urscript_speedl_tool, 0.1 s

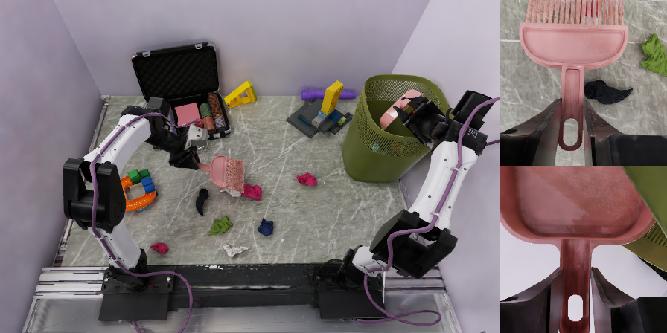R 424 594 559, -5 55 83, -65 61 -45, 26. L -144 793 496, 75 66 -3, 1 -5 -100, 21. Camera 947, 2 85 52, 100 -3 0

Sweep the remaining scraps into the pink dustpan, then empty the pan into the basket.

speedl(in_tool([0.003, -0.002, 0.000, -0.01, -0.01, -0.03]), a=5) # right
rq_move(255) # right
speedl(in_tool([-0.031, 0.066, -0.049, 0.03, -0.15, -0.02]), a=5) # left
rq_move(255) # left
